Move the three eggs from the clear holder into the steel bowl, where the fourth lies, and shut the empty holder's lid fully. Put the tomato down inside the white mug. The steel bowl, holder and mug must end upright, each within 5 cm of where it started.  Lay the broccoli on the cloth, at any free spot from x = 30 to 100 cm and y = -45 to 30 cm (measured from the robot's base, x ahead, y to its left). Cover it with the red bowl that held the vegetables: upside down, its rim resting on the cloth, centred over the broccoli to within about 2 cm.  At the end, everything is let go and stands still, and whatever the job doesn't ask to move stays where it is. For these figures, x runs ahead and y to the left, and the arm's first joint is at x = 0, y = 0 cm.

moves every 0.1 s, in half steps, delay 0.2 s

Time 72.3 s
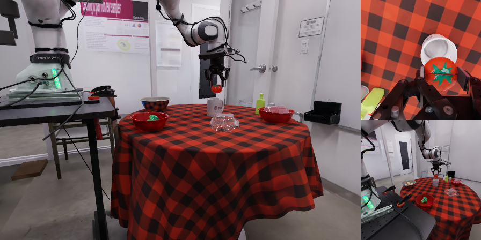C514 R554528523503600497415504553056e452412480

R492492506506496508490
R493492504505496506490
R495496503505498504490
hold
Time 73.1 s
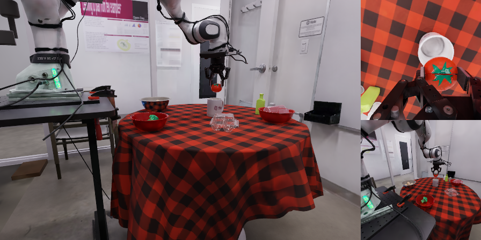C514 R554527524500600500414500552056e453413480

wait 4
R496514488
R492526480
R489542474
R489552474
R493556481
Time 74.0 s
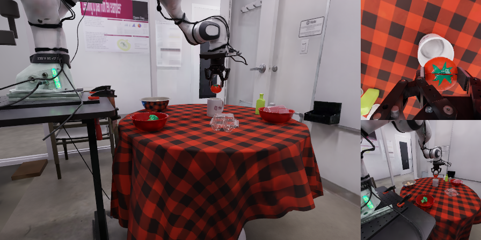C514 R553529523499600500415499552056e453414479

R496556488
R501546493
R503538494
R506526495497498495490
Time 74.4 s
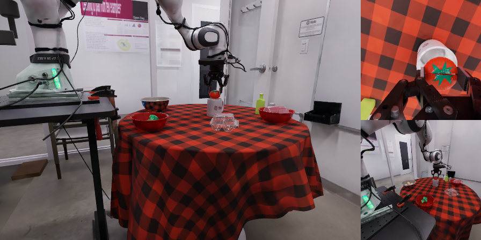C514 R551537521498600501415498552056e454416478

R511520494497498495490
R511512494497498495514
R509510495497498495510
R510508497497498495510
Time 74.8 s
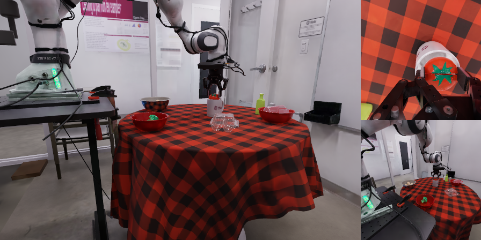C514 R551540521498600501415497552056e455418478

R510506497497498495500
R512504496497498495500
R512504496497498495500
R509482495497498495500
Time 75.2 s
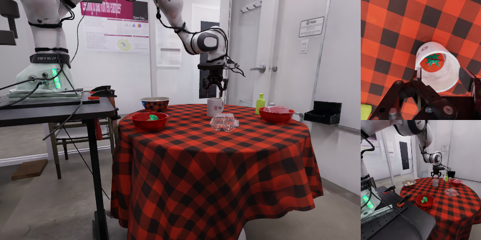C514 R550541521498600501415497552066e455418478

R507458496
R469440475496494497509
R435426453497488499509
R386438424496484500506
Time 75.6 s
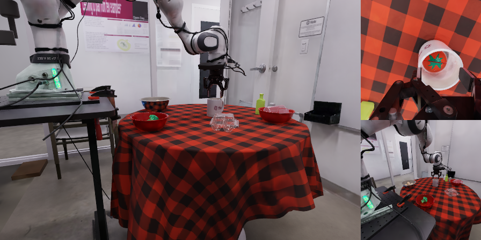C514 R552540521500600502415499552067e455417478

R349454401496482502500
R323470385497480504500
R307478382497480504500
R302478385499478503500
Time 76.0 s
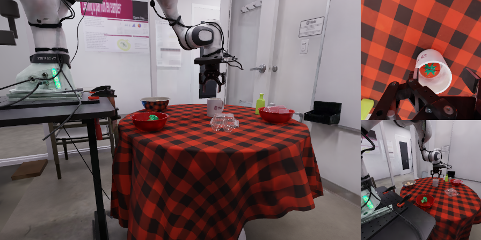C514 R544535513501600501411501546075e451405474

R303474391499478503500
R303472395499478503500
R309470397500478500500
R312470400500478500500
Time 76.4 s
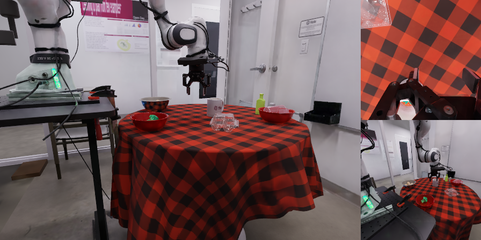C514 R522536497500600500407500537075e443390467

R315472400500478500500
R323476403500480500500
R328480405499480498500
R353492417499484498500
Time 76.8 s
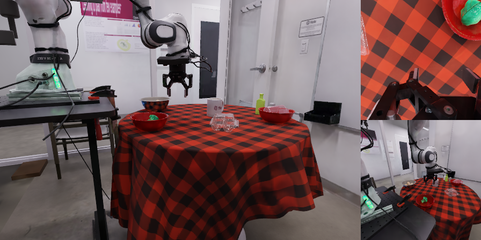C514 R499536482499600500404499527075e434379460

R373504429499488498500
R407510452501494497500
R432512470
R459502486
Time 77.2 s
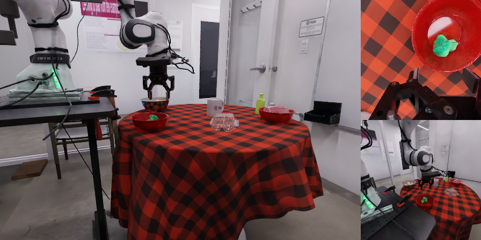C514 R479538470499600500402499520075e429374456

R476498497
R484494504
R488494504
R488494502
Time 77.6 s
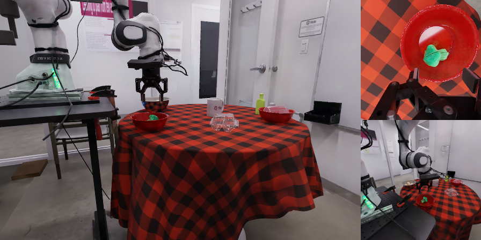C514 R474540467500600500402500519075e429374456

R488494502
R489494501
R491492500
R496492500
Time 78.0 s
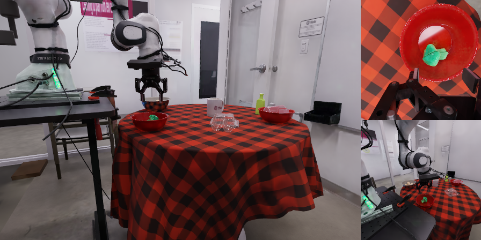C514 R473540467500600500402500518075e429374456

R497492499
R500492500
R500494500
R500496500
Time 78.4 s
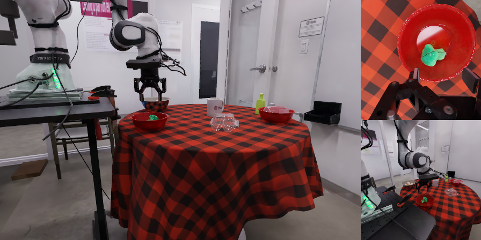C514 R473539467500600501402500518075e428374456

hold
hold
hold
hold
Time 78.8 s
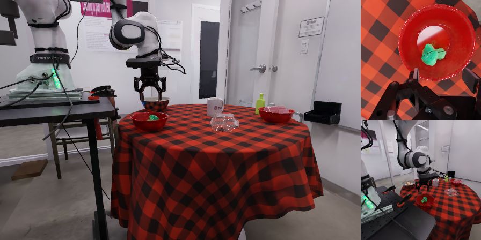C514 R473539467501600500402501518075e427373456

R501520497499490503500
R504536495499482503500
R507564492499474503500
R513590491501466502500
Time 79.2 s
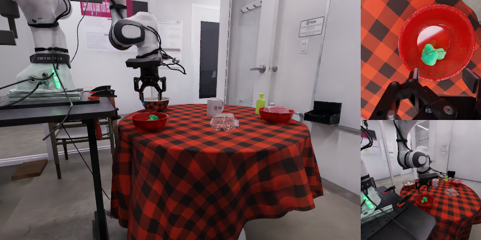C514 R472539467501600500401501517075e428374456

R517608493500472500500
R516618496502478499500
R515608499500486500500
R514592502501490502500
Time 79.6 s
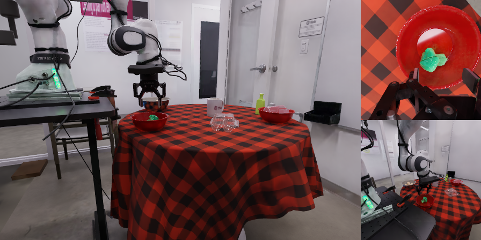C514 R472546466500600500400500506075e434379458

R516572501500492500500
R517554498502494499500
R514540497
R512530498
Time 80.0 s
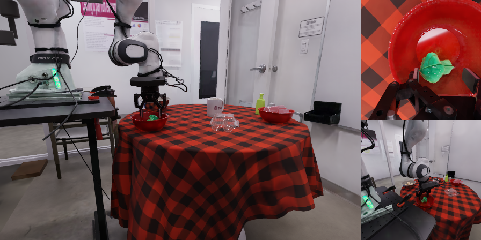C514 R472557466499600499400499503075e443389461

R510524497502496499460
R508520498502496499460
R508520498502496499460
R508520498502496499460
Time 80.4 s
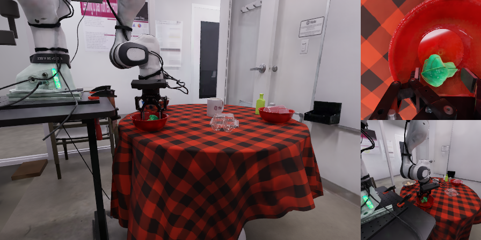C514 R473559466499600500400499503067e445391462

R505522497502496499460
R504524498502496499460
R501510497500496500460
R496498497500496500460
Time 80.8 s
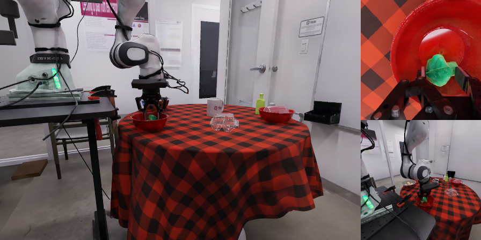C514 R473558466500600500400500502054e444390462

R496470497
R494446497
R506412503504498500460
R518382509509500500460
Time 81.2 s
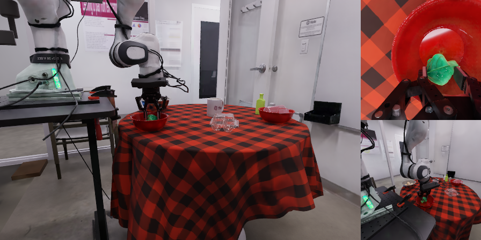C514 R474557466501600500400501502047e443389460

R531396516522506500460
R530418505526506498460
R531450507535510498460
R523476509533510499490
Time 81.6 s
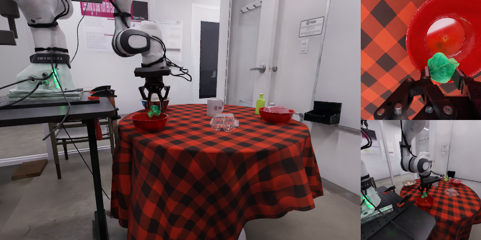C514 R478544470502600507400502504042e435381451

R534490527546514497490
R550500544558518495490
R571510558569522493490
R591516563576524490490
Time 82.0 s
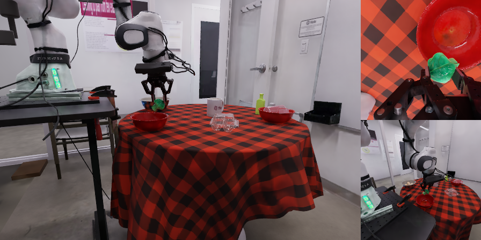C514 R482539471505597522401503511042e429381432

R607530566571522490490
R614540571565520491490
R601540564548514493490
R586538557533510494490
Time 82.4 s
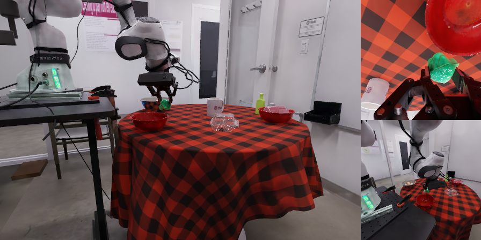C514 R490541476512587548402501521042e427397407

R563522539521506496490
R544508524512502496490
R533498512505500497490
R525494505
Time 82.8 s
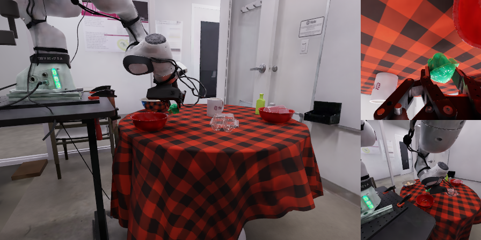C514 R499547483516578561404499527042e428415397

R520492503
R517494502
R513496502
R508498503
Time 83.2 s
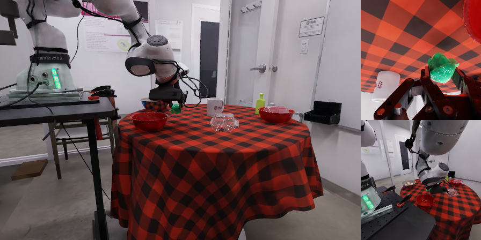C514 R501546484517577562404500527042e429417397

R504500503
hold
hold
hold
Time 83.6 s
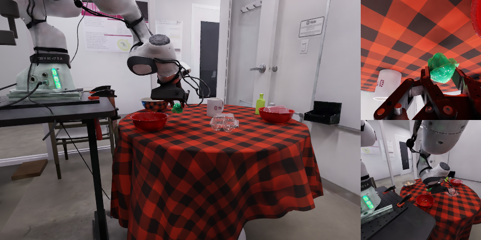C514 R502546484517577562404500526042e429417397

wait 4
R507522496
R514542493
R519556493
R520564494
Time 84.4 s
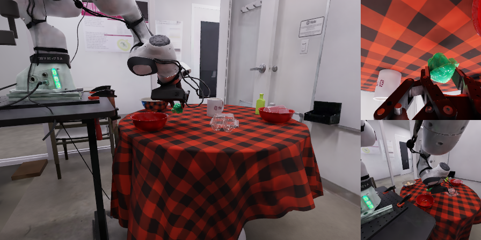C514 R503547484517577562404500526042e429419397

R514558497
R509548500
R504532500500500500538
R502520499500500500538
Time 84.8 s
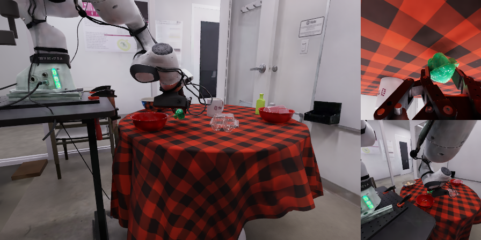C514 R505554483517576562404500527042e431424397

R501512497497500499538
R499508498497498499531
R493488483497498499522
R489468470497498499513
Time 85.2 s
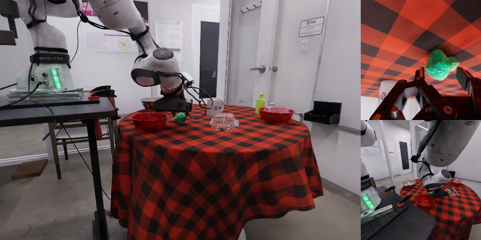C514 R506556484517576563404499527063e432427397

R480428470
R467390472
R447382494487514505460
R429390510474530511460
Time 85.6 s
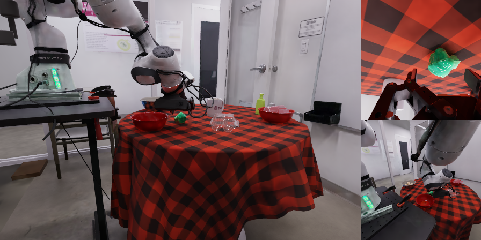C514 R507553482518575563404500528080e431425396

R419420518464548517460
R418442516454556520469
R427458498447560519478
R440456484446564517488
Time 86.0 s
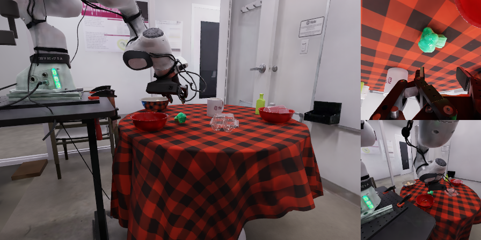C514 R500541485523579556409498541053e430408404

R451452476446566513500
R455450474449568511500
R455452474451568510500
R452456478455570508500e396428780
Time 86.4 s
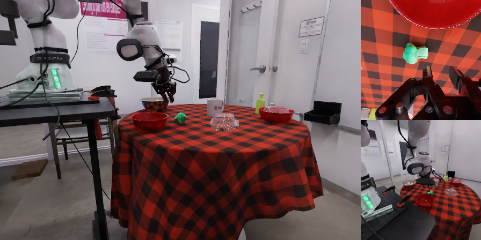C514 R491540487525593528424501565036e439388440

R450468479462562509500e388454752
R454472481468556508500e380472728
R465472485475548504500e384484689
R465478489478546505500e377500684
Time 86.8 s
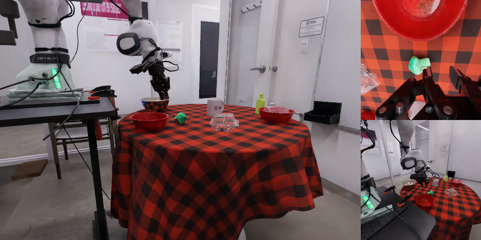C514 R486538486524597503441512580036e431379472

R473472500479546504500e363510678
R468480503478546505500e347530682
R476484497477544503500e359540657
R468490490466554504500e343566666
